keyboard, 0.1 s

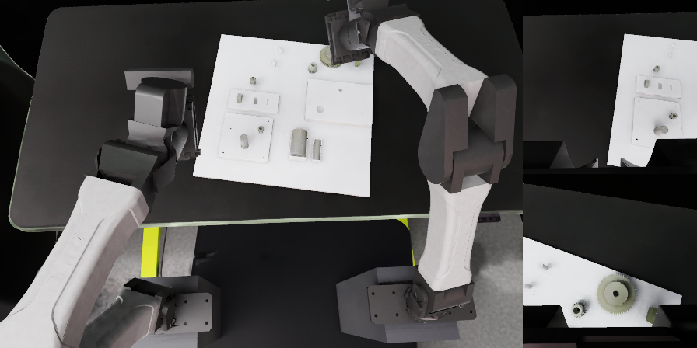R 176 719 541, -14 81 57, 97 0 24, 29. L -146 625 297, -3 71 70, 100 2 3, 25. Camera 786, 0 94 35, 100 0 0

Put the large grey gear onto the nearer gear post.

-
